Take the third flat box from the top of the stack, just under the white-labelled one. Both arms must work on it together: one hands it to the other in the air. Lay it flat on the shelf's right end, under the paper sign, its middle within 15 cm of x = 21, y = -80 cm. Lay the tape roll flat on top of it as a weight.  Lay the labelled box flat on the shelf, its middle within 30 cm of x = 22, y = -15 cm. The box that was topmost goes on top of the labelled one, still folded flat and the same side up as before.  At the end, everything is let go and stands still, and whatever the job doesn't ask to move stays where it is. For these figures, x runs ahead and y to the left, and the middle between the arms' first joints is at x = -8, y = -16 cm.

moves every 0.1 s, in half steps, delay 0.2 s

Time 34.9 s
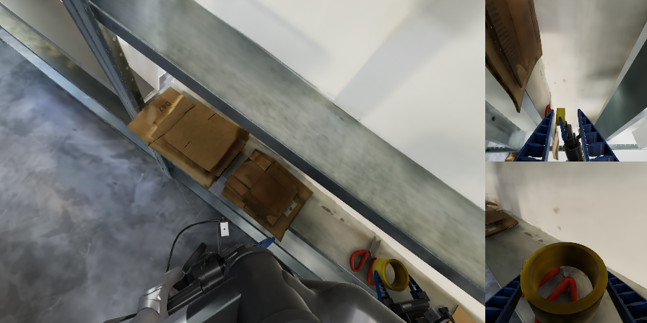C567 R658668226495530595600500506092e613629118 L552658253587500550500400499032e466602199

R610512417498536501490
R610510417500536500490
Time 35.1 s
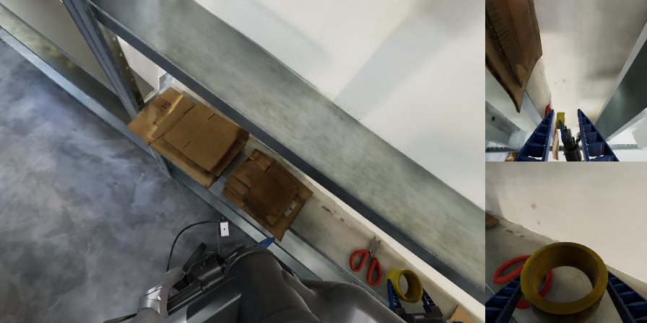C567 R670669218507530595600500493092e611628118 L552658253587500550500400499032e466602199

R612508415500536500490
R610506417497538500490
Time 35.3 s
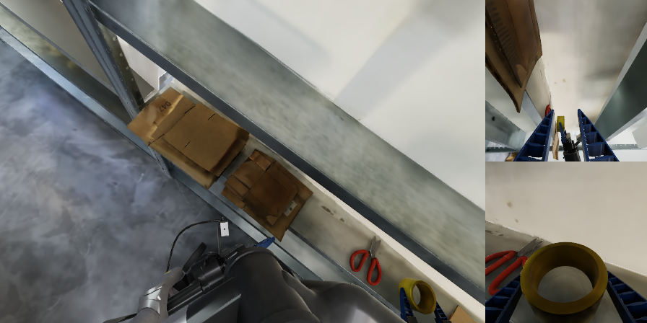C567 R681670210518530594598500481092e611628118 L552658253587500550500400499032e466602199

R611504418499538498490e501512512
R608502418500538500490e507516515
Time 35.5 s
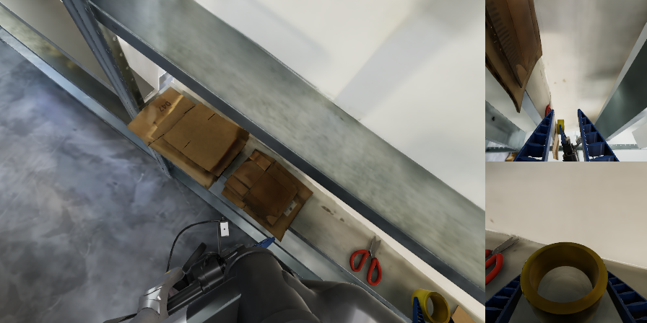C567 R692670202531531590595500467092e611629119 L552658253587500550500400499032e466602199

R608502418500540500490
R607502419500538500490
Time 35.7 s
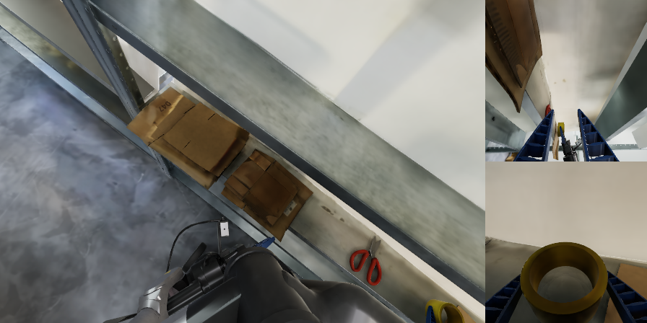C567 R704671193543531585589500455092e612630120 L552658253587500550500400499032e466602199

R605502420500538500490
R586510435499530498490
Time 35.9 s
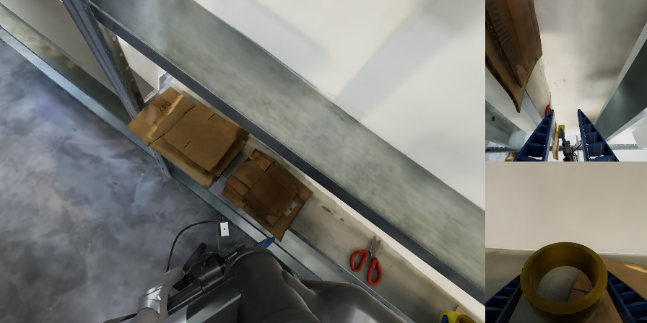C567 R714671185554531578582501443092e613631121 L552658253587500550500400499032e466602199

R563524454499520498490
R532530475500510500490
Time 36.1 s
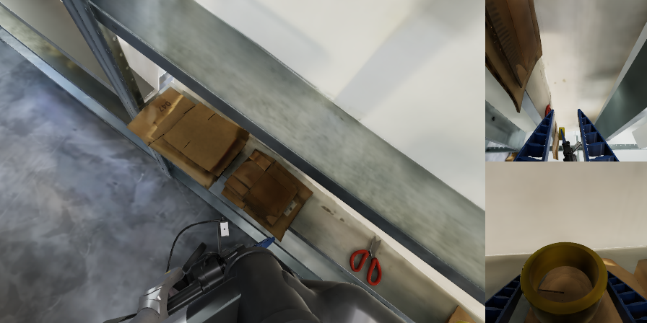C567 R724671178563531571575500434092e616632122 L552658253587500550500400499032e466602199

R511526491
R500516497501502502514
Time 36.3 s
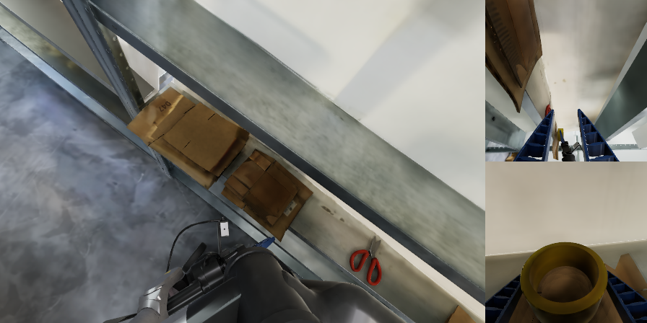C567 R728674175566531569572500431092e618633123 L552658253587500550500400499032e466602199

R500508497501502502510
R500502497500500500508
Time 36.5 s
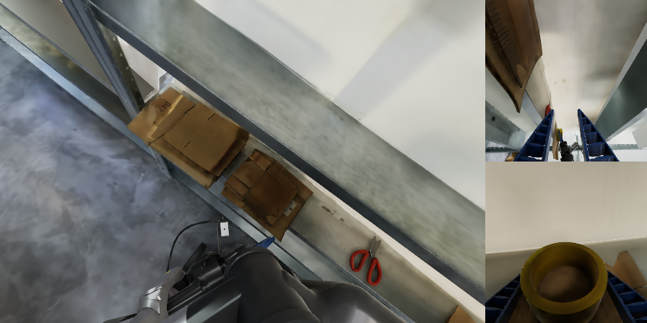C567 R728676175566531568572500430092e619634124 L552658253587500550500400499032e466602199

R499502498
R499504496
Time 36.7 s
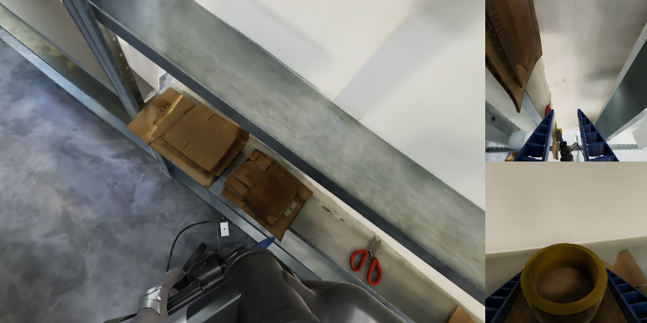C567 R728676176566530569572500431100e619634125 L552658253587500550500400499032e466602199

R499504496
R499504496
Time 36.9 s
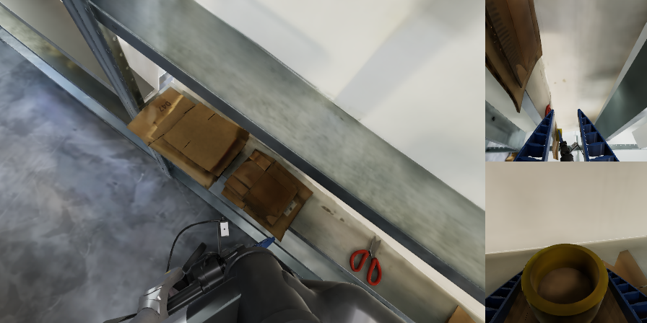C567 R728676176566530569572500431100e619634125 L552658253587500550500400499032e466602199

hold
hold
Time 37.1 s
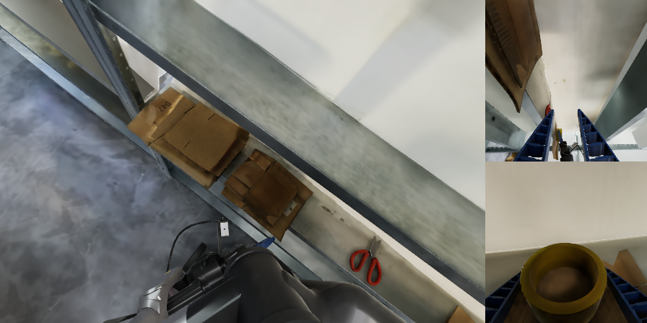C567 R728676175566531569572500430100e619634125 L552658253587500550500400499032e466602199

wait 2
R491496492
R482492484
R466484463
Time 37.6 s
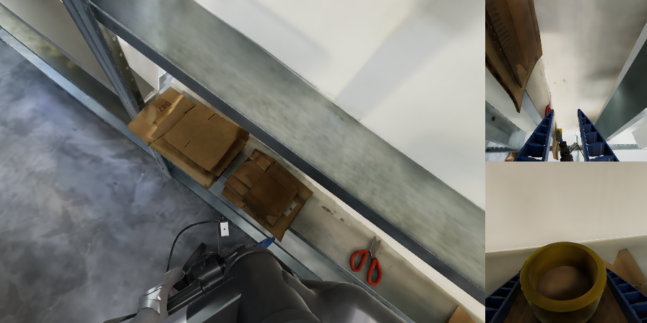C567 R728676175566531569572500431100e618634124 L552658253587500550500400499032e466602199

R453478450
R449478444
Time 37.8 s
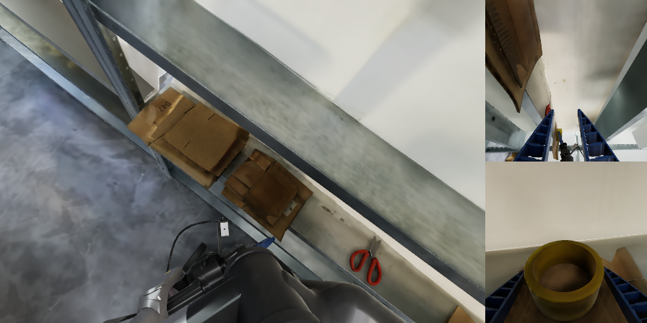C567 R724675172566530569572501431100e615633123 L552658253587500550500400499032e466602199

R451478447
R464484460
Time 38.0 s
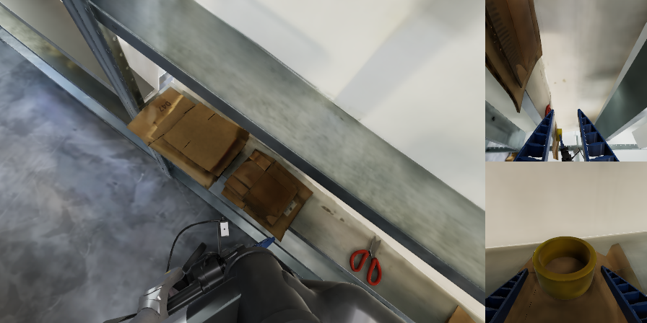C567 R719672167566530569572501431100e610631121 L552658253587500550500400499032e466602199

R476490473
R489494489
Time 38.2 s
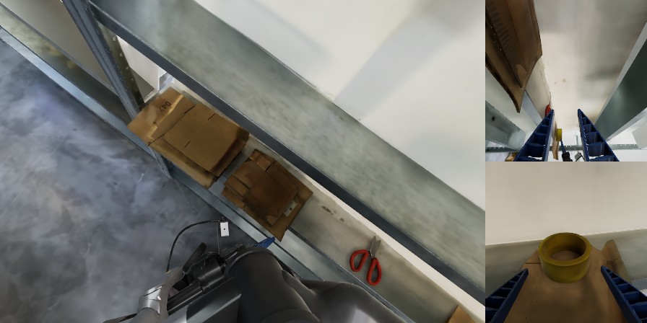C567 R715671162566531568572500430100e606629119 L552658253587500550500400499032e466602199

R498498497
hold
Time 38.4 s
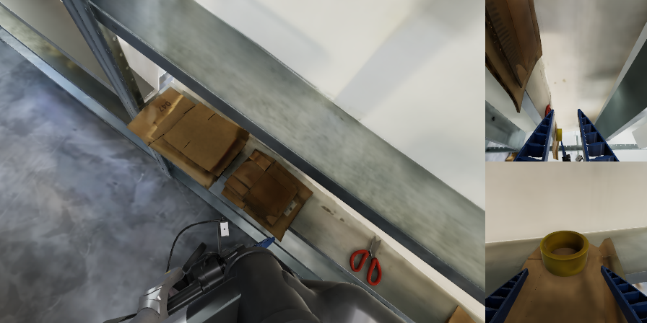C567 R714670161566531568572500430100e605629119 L552658253587500550500400499032e466602199

hold
hold
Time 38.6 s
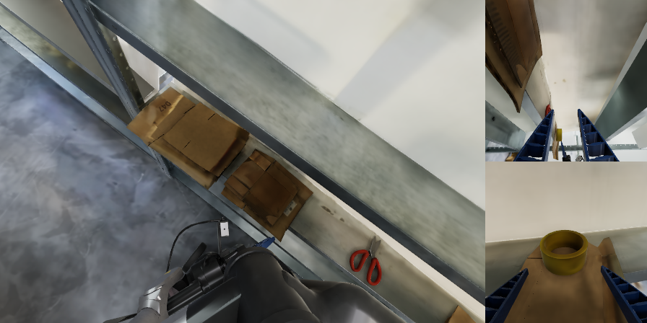C567 R714670161566531568572500430100e604629119 L552658253587500550500400499032e466602199

hold
hold
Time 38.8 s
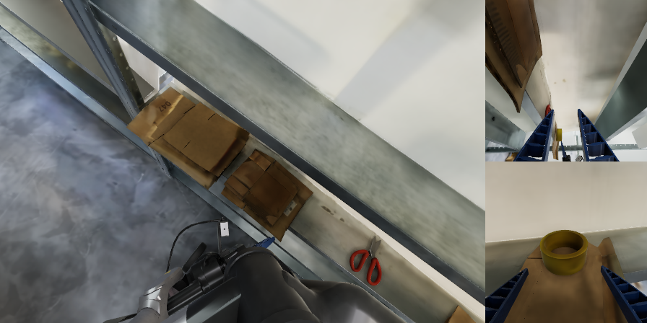C567 R714670161566531568572500430100e604629119 L552658253587500550500400499032e466602199

hold
hold
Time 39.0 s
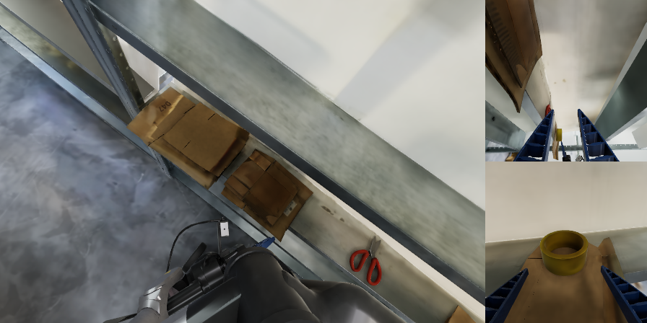C567 R714670161566531568572500430100e604629119 L552658253587500550500400499032e466602199

hold
hold
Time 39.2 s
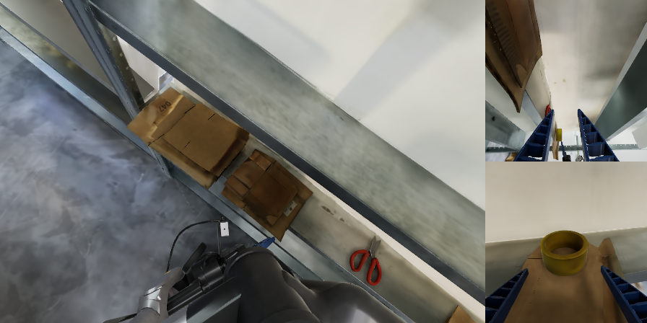C567 R714670161566531568572500430100e604629119 L552658253587500550500400499032e466602199

hold
hold
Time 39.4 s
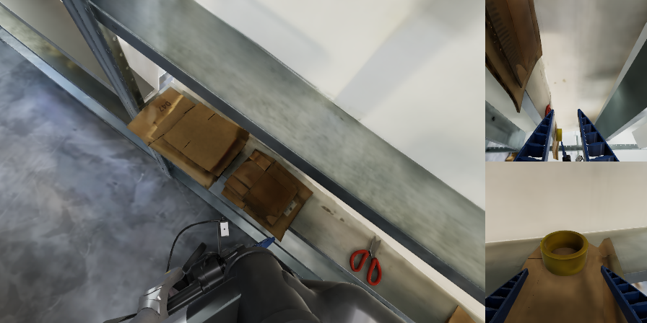C567 R714670161566531568572500430100e604629119 L552658253587500550500400499032e466602199

hold
hold
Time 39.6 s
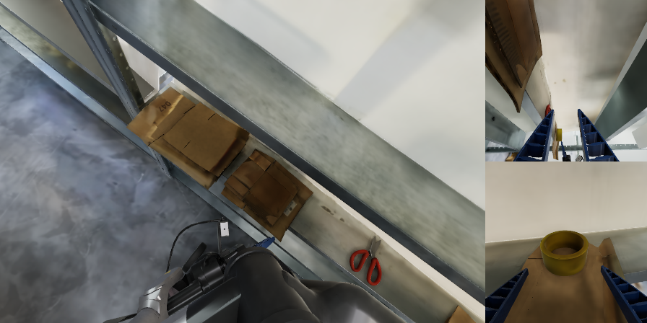C567 R714670161566531568572500430100e604629119 L552658253587500550500400499032e466602199

done
